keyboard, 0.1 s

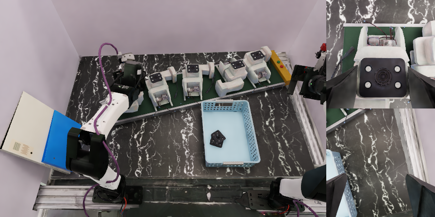R 471 705 491, 19 72 67, 96 0 -28, 89. L -181 792 612, -23 57 79, 97 3 26, 65. Camera 968, -4 85 52, 100 5 0

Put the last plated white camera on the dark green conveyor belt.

L> d1 f2 x41
